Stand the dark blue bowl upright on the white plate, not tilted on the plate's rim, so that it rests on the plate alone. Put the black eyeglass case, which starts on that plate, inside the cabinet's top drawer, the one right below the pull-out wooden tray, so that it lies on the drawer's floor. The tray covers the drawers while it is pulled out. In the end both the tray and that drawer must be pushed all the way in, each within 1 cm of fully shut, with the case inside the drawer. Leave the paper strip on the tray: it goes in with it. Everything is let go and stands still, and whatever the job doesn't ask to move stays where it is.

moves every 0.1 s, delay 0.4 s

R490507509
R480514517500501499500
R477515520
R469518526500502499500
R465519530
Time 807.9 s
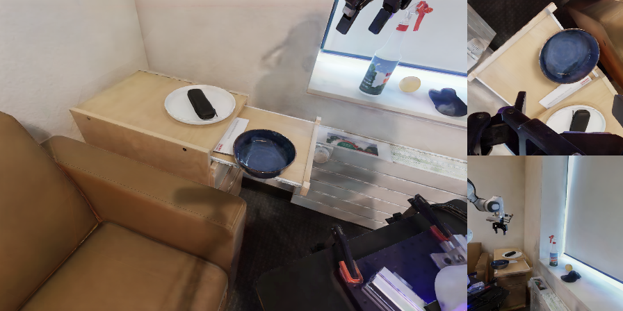C545 R560536362481598512413489451085e617442247

R461520534501502499500
R467516529
R466517530
R466517532501503499500
R463518535501503499500
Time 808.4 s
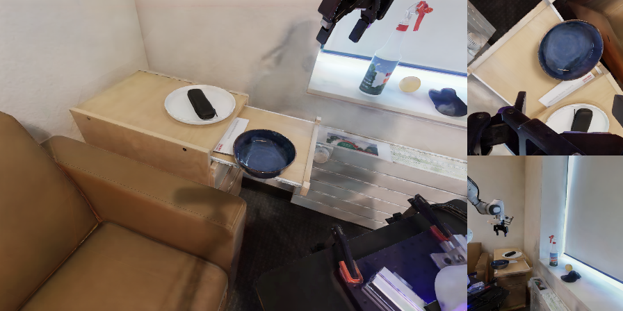C545 R553542368483598513413491452085e612439256

R468515531
R468517532
R467518534501502498500
R464520536502502498500
R469516531502502498500
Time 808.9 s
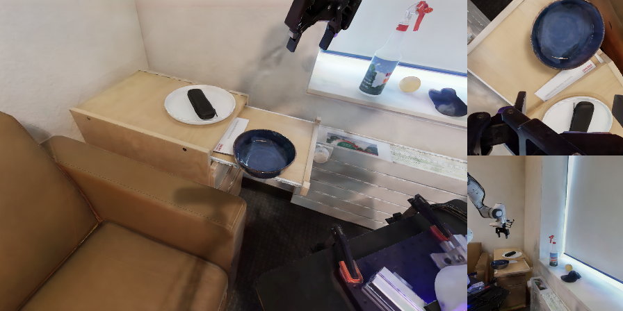C545 R542549376483598513412492453085e604438271

R468518532502502498500
R467518533502502498500
R464519536502502498500
R468516531
R467518533
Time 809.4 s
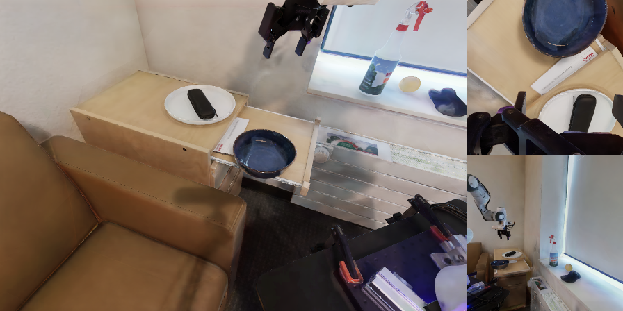C545 R532556385485598514411493455085e596441284

R466519534502502498500
R463520537502502498500
R468517532502502498500
R468518533502502498500
R468519534502502498500
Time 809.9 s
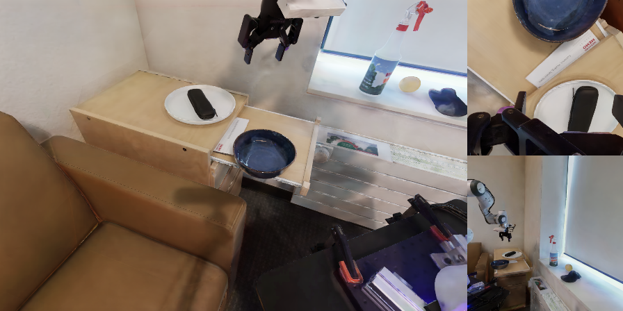C545 R522563393487598515410495456085e589445296

R466521537502503498500
R472518532502502498500
R472521533502502497500
R473523533502502497500
R470525535502502497500
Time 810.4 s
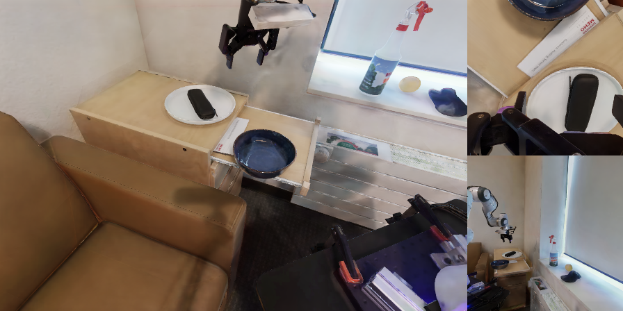C545 R511570402488598516410496457085e581453307

R476521530501502497500
R476524530501502496500
R476526531501502496500
R474529533501502496500
R478525529501502497500
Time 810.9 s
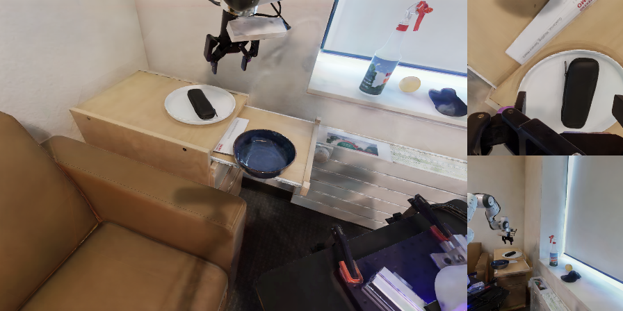C545 R501579411488598517409496458085e574463316

R479528529501501497500
R481528528502501497500
R482527527502501497500
R483525525502501497500
R486519521501501497500
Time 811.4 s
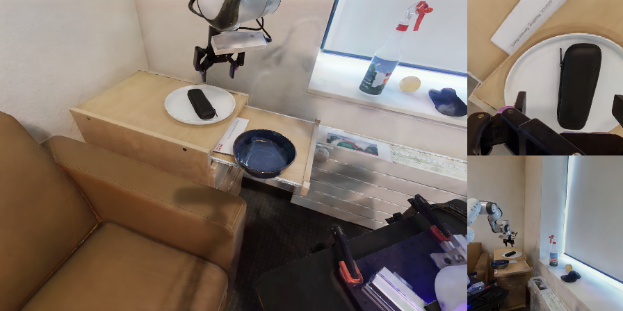C545 R492589419489598517409497459085e567475324

R488515519501501497500
R491511517501501497500
R492509515502501497500
R493508513502501497500
R494507511501501497500
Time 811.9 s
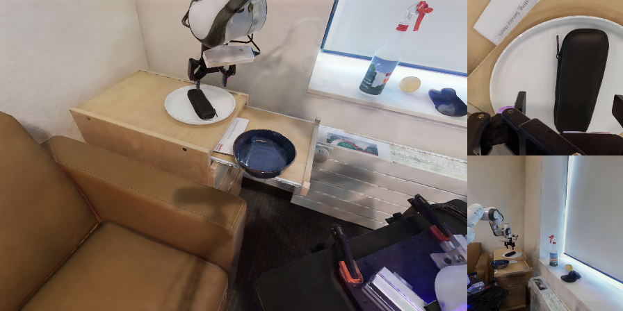C545 R487599424489598517409497459085e562486329

R495506511501501496500
R496506511501501497500
R496505511502501497500
R498504509502501497500
R499501507501501497500
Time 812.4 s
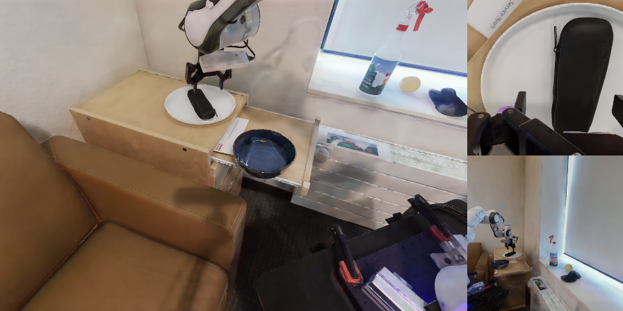C545 R484603427489598517409497459085e560494331

R500499506501501497500
R500497506501501497500
R501497505501501497500
R501497504501501497500
R501498504501501497500
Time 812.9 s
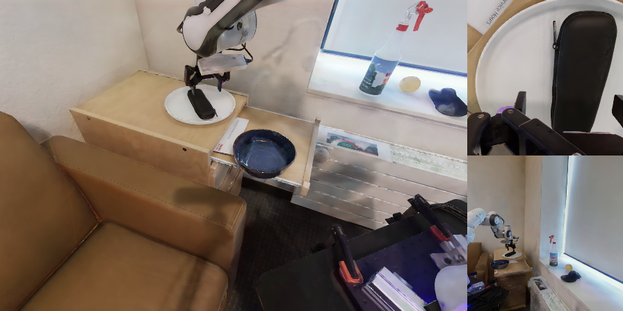C545 R483606429489598518409497459085e559498331

R500500503
hold
hold
hold
hold
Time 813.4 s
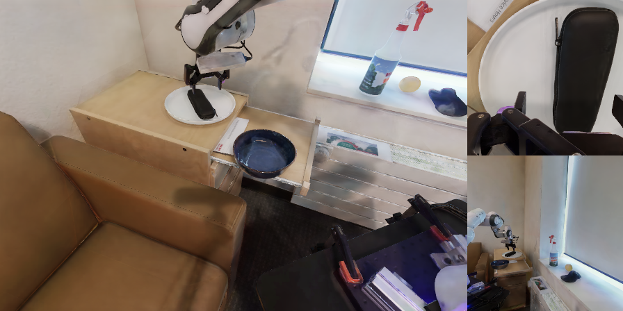C545 R483605430491598518408499460085e559499331

hold
hold
hold
hold
hold
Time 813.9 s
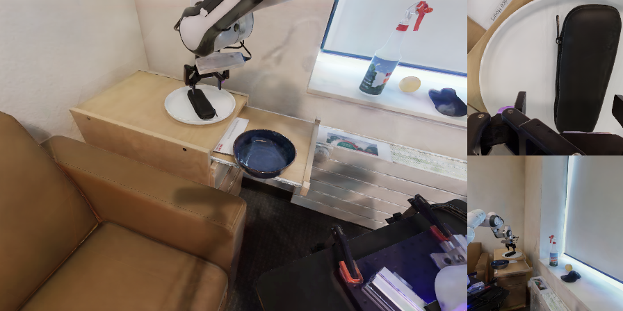C545 R483606430492598519408500460085e558501331

R491503494
R482508490498500500500
R481516492
R483522497
R489520502
R494519505
R496517507
R496515506
R496513506
R497512505
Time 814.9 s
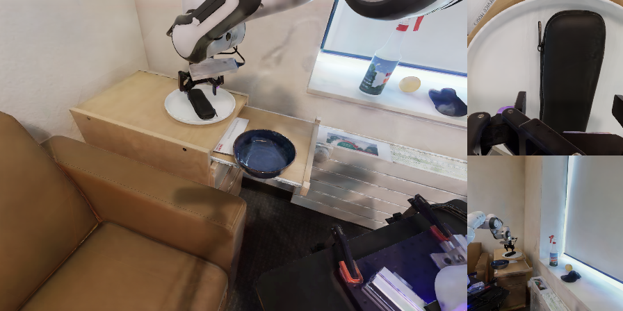C545 R479610428493598517408501460085e556506331

R497511505
R497511505
R497511504
R497509504
R497506503
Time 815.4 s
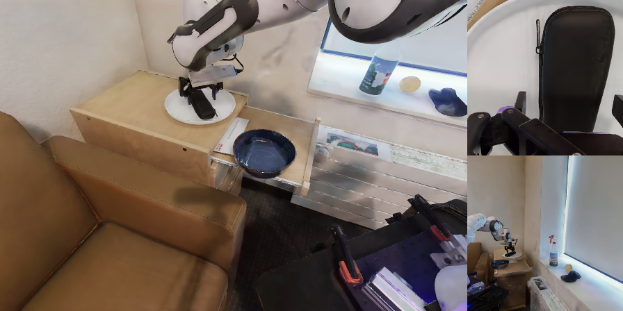C545 R478615429493598517408501460085e555512331

R497503503
R498502502
R498501502
R498501501500500501460
R499501500499500501460
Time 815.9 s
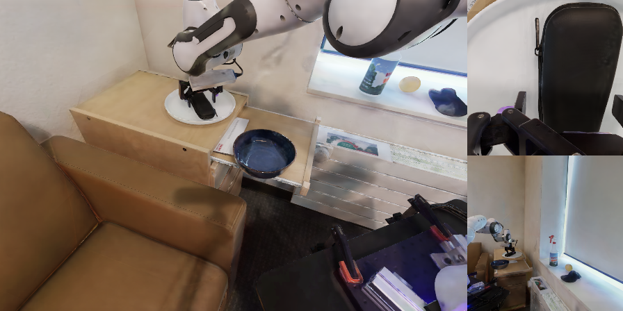C545 R478618430493598517408501460085e555516332

R499501499499499500460
R499501499499499500460
R499500499499499501460
R499501499500499501460
R499501499500499501460
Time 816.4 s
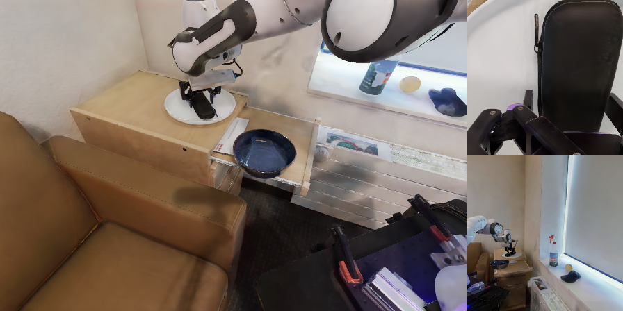C545 R477619430493598518408501461067e555517332

R499501499500499501460
hold
hold
hold
hold
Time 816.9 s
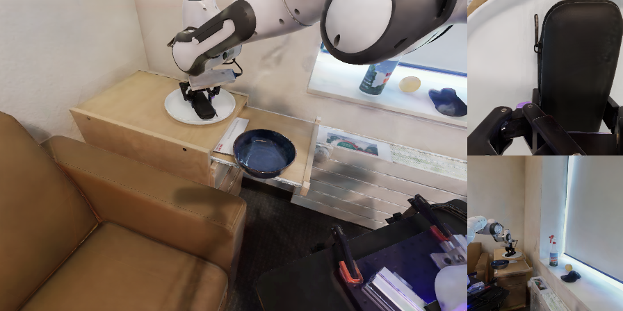C545 R477619430493598517408501461058e555518332

hold
hold
hold
hold
hold
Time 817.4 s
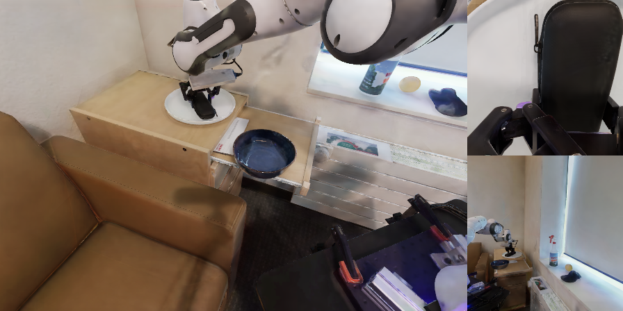C545 R477619430493598517408500460058e555518332

hold
R501500498
R501501498
R501484497
R501467497
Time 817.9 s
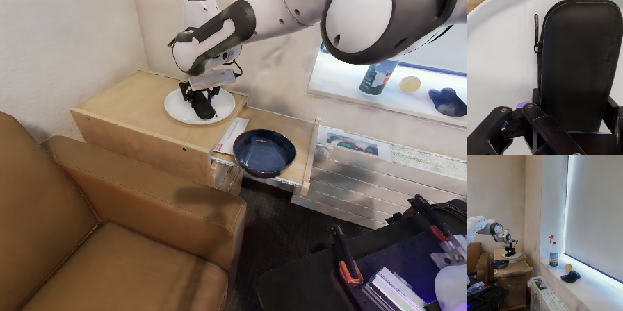C545 R477619430492598517409500460058e555518332

R498455481499493499490
R497446466499487498490
R497454451498482498490
R499467442498480497490
R504479446498482497490
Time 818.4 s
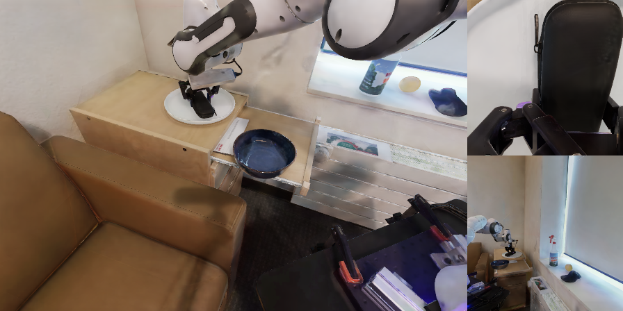C545 R476616431491598518409499459058e555515331

R506487447499481496490
R505489448500480496490
R505489455501481497490
R503487454501480497490
R502487454502479497490
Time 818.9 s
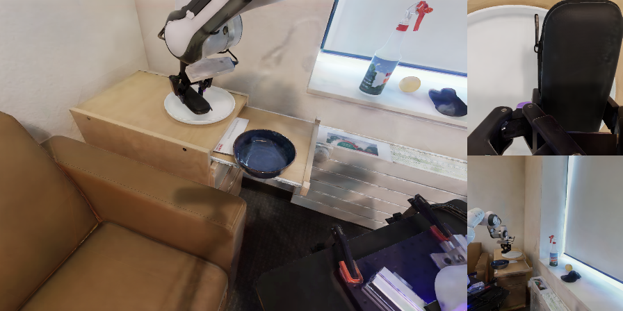C545 R471607416486598515419498441058e556496328

R502486459502481497490
R503496464502483497490
R504505471502486498490
R504510477502488498490
R503511482502489498490
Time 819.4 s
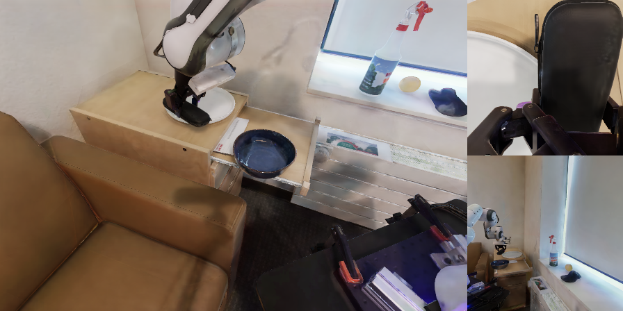C545 R469608399484598511435498424058e557487324

R501504490502492498490
R499503497502494499490
R498503502502496499490
R497505504502497499490
R497506505502498499490
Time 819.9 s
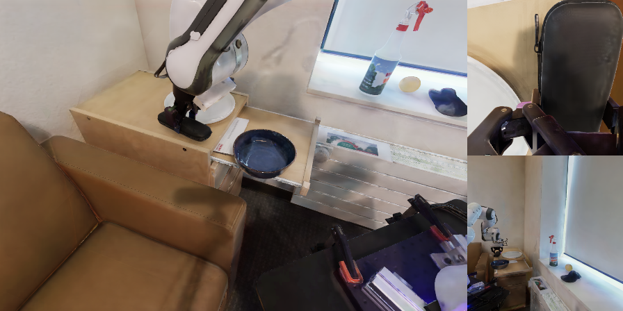C545 R470613388483598508447498415058e557484323

R496506506502498499490
R496506507502498499490
R496506508502498499490
R495504509503498499490
R495501509503498499490
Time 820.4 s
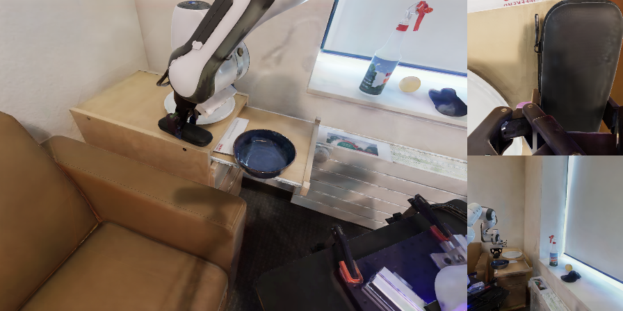C545 R470617386483598507449498414058e557485323

R495500510503498499490
R495500509503498499490
R495500509503498499490
R495500509502498499490
R495500509502498499490
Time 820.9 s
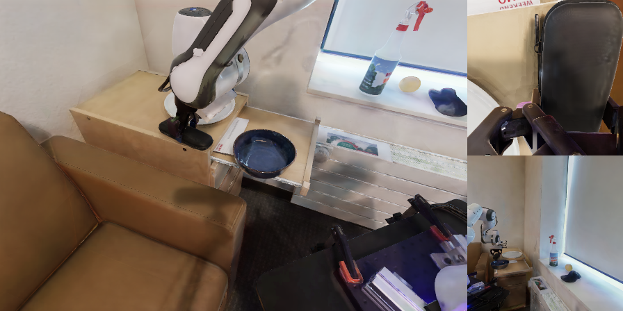C545 R471619385483598507450498414058e556486324

R495500509
R496500507
R497500505
R499500503
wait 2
R502500498
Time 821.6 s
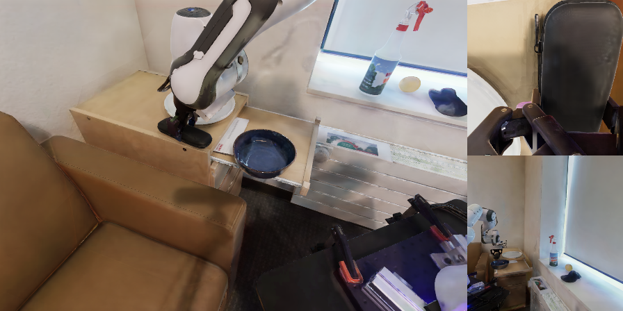C545 R469619387483598509452500412058e556487324

R502500498
R502500498
R502500498
R501500498
R501500498
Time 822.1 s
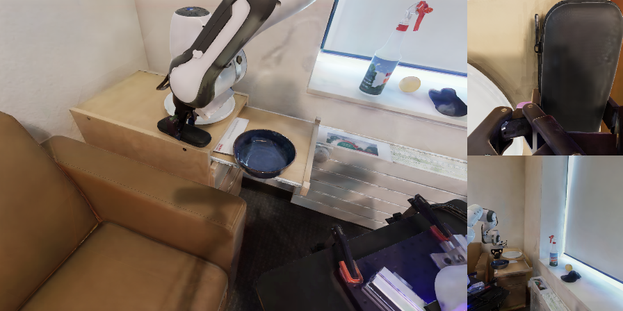C545 R469619388483598509452500413058e556488325

R501500498
R501500498500500499527
R501500498500500499527
R501500498500500499527
R500499499500500500520
R499498500501500501511
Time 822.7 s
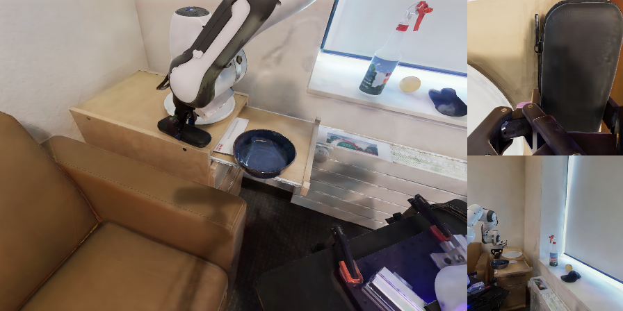C545 R469619388483598509451500413058e556488325

R499498500
R499498500
R499498500
R499498500
R499498500
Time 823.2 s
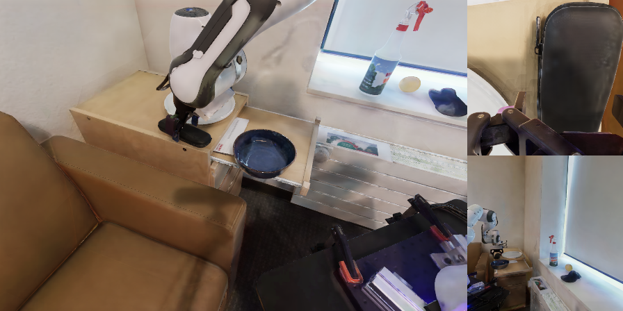C545 R470619388484598508451500413085e556488325

R499498500
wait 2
R502484499
R503470499
R510451494501499498500
R518438487501498497500
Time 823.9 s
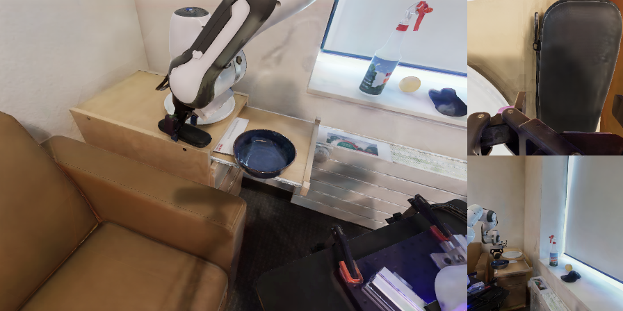C545 R469619388483598509451500413085e556488324

R532449476501497494500
R543463468501495492500
R549479464502495491500
R553490463503494491500
R552495464504494491500
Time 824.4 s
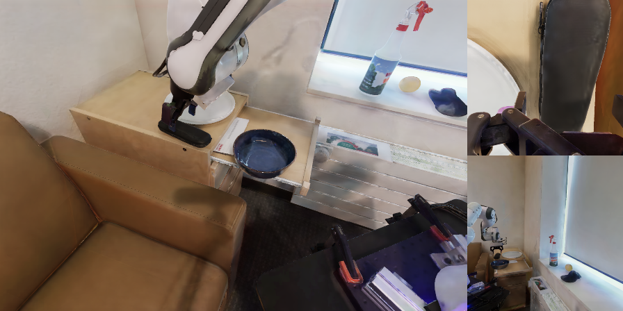C545 R468608388482598512452502412085e558481321

R548495466504494493500
R546494466505494493500
R546493467505494494500
R545492468505494494500
R544492468505494494500
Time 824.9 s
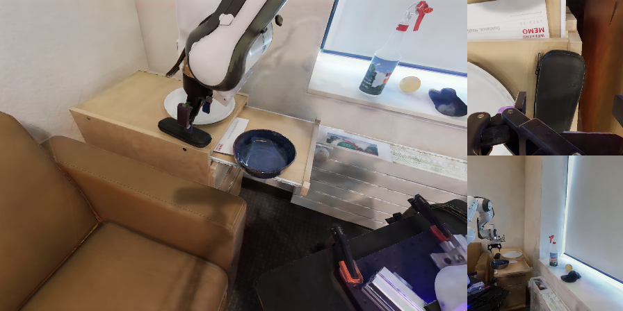C545 R483602377490599514459509409085e564467313

R544492468505494494500
R542492468505494494500
R542491468505494494500
R541491469505494495500
R540491470505494495500
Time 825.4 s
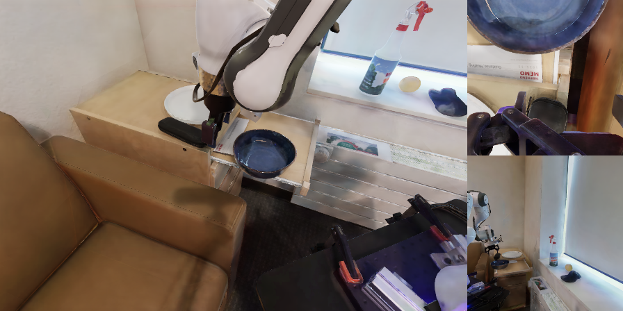C545 R499602366497598520467518407085e567458305

R539496474505494495500
R536499479504495496500
R531502484503496497500
R525502489503497498500
R517500494503498499500
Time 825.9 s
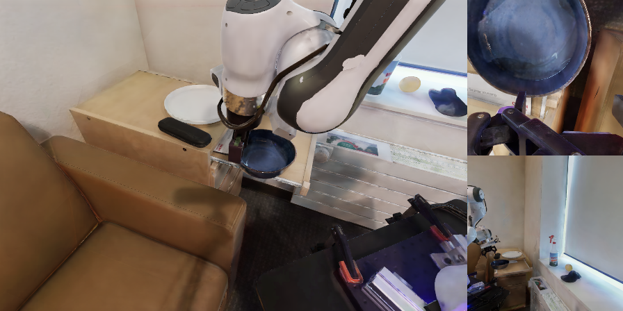C545 R514602354503597526476526406085e571452297

R511501498
R507502501
R505503504
R504504505
R503505506
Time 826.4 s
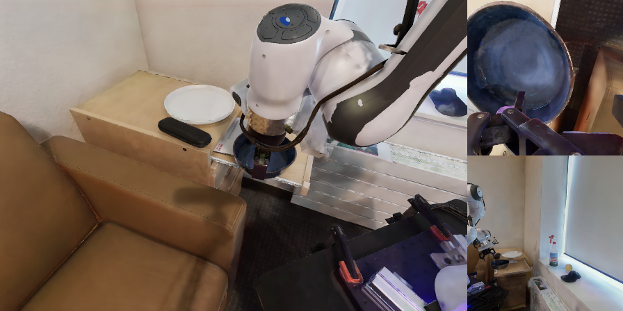C545 R526605348506596529481529406085e574450294

R503507506501499499500
R503509506
R501508506
R498506506
R497504507
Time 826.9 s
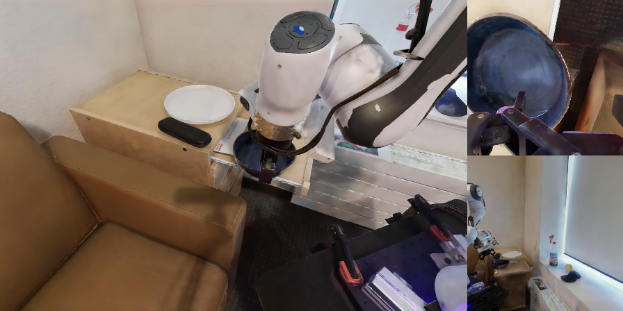C545 R529606347505595529481530406085e574450294

R496503507
R496502508
R496502508
R495502508
R495502507
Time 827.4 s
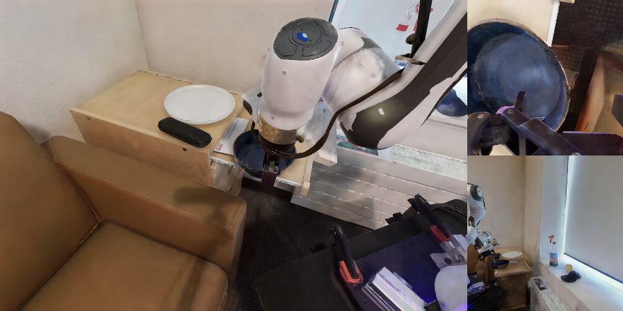C545 R530608346506595529481530406085e573450294

R496502505
R497501503
R499501502
hold
hold
hold
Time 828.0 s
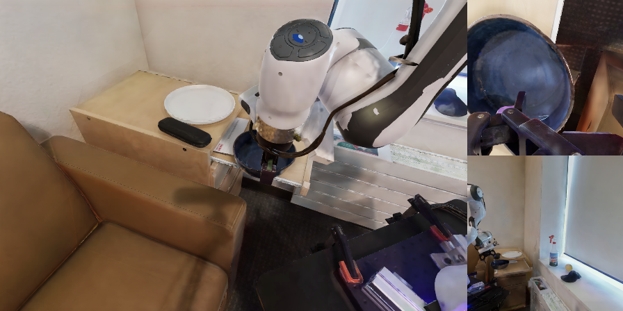C545 R529608348506595530482531407085e572451295

hold
R498507499
R495515499
R495515499
R495519501
R496519503
R497519504
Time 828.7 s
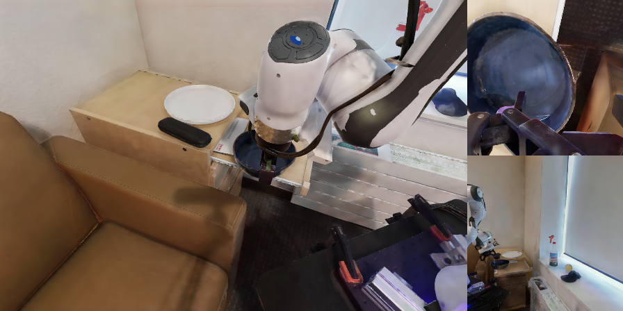C545 R529609348506595530482531407085e570452295

R497515504
R498513504
R498511504
R498510504
R498510504
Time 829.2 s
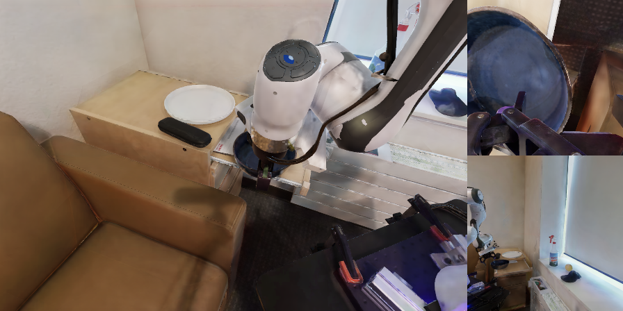C545 R528615349506595530483531406085e565456297

R498510503
R498508502
R498506501
R498503501
R498502501500500500460
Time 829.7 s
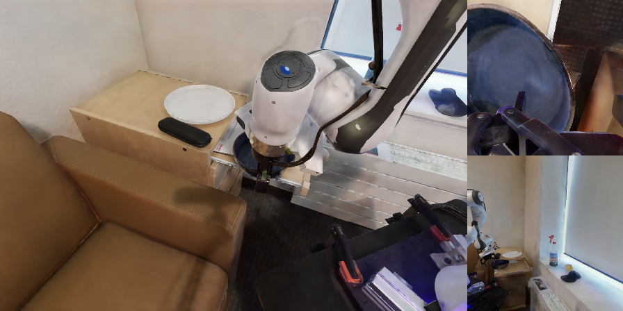C545 R528619350506595530483531406085e562459299

R498501500500500500460
R498501500500500500460
R499501500500500500460
R499500500500500500460
R500500499500500500460
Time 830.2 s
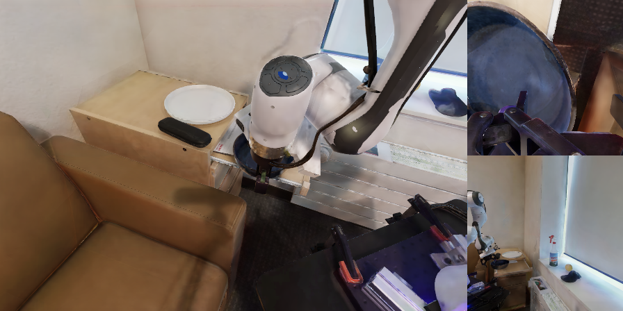C545 R528620350506595530483531406082e560460300

R500500499500501500460
R500500499500501500467
R500500499500501500477
R500500500500500500487
R501500500500500500493
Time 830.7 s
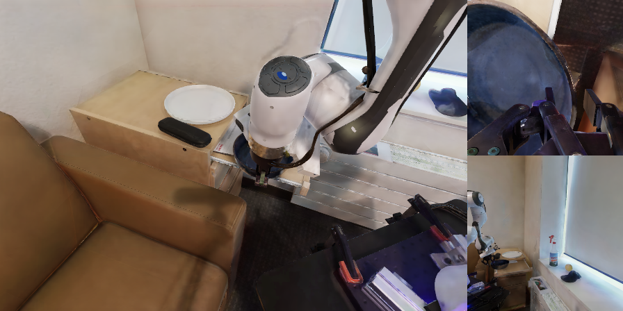C545 R528620351506595530483531406028e560460300

R500499500500500500494
R500499500500500500494
R500499500
R500499500
R500499500
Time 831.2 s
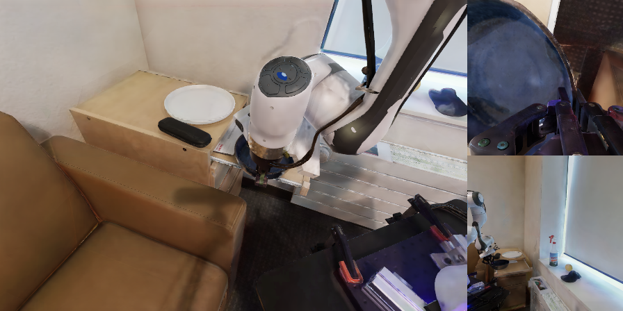C545 R528620350506595530483531406007e560460300

R501499500
R501499500
R501499500
R501499500
R501499500
R498484503
R496468505
R490447513
R488428520
R485428527
R485437529
R485450529
R489467522
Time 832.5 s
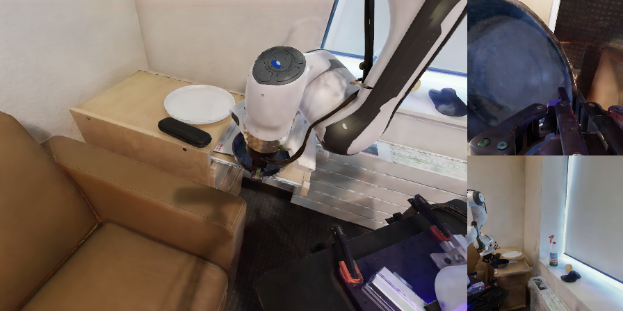C545 R524616352506596529481529406007e563458299

R484478526
R478485531
R472488538
R476492533
R473496535
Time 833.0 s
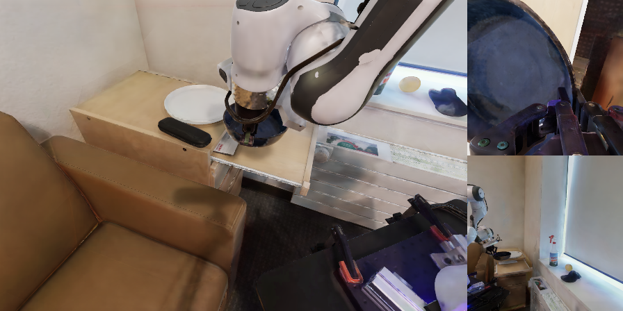C545 R517599362505595530481530407007e573451297

R471498537
R467497541
R472496534
R471496536
R470497537
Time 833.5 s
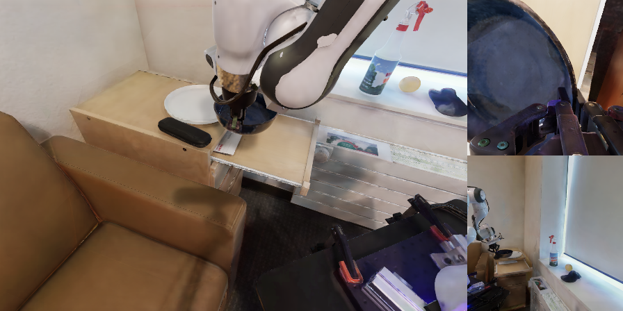C545 R510597371505595530481531407007e570454300

R467496542
R472496535
R471497536
R469497537
R466497541
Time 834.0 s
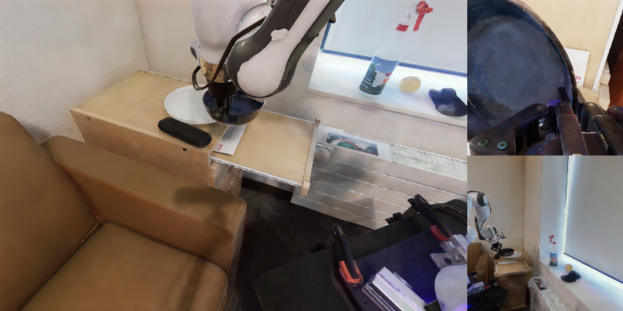C545 R500597382506595531481531407007e565460306

R471496534
R470497536
R468498537
R465498541
R470498535
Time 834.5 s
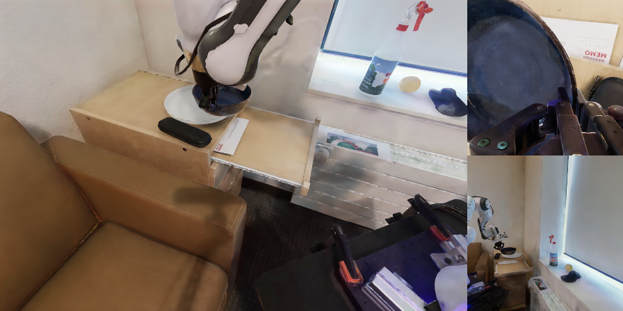C545 R491597394506595531481532407007e561468312

R472507533
R474514530
R476518529
R477517527
R481512522
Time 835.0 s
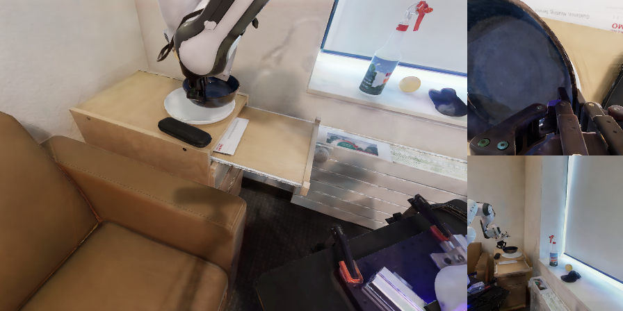C545 R482598405506595531481532407007e556478317

R485509518
R488507514
R491505511
R492504509
R493504508
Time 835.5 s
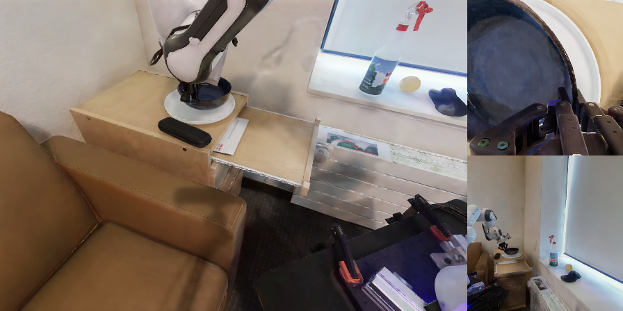C545 R476605412507595531481532407007e552490321

R494503508
R494503507
R495503506
R496503505
R496503504
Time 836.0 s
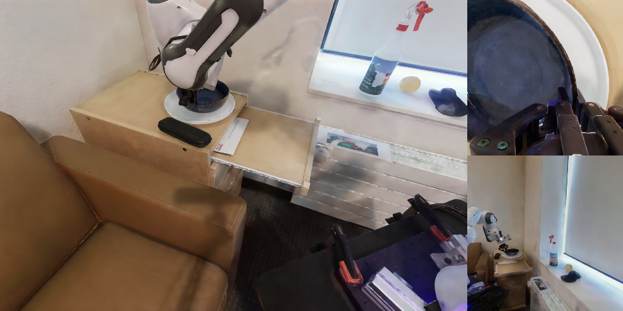C545 R474610414507595531481532407007e551495323

R497503503
R497503503
R498503502
R498503502
R498503502
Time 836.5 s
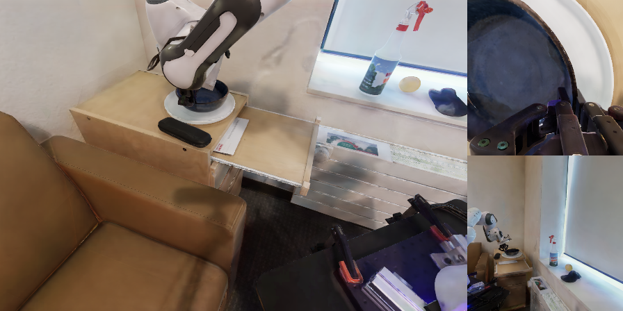C545 R473610415506595532481533407007e550497323

R498503501
R499504500
R500504499
R500504499
R501504498
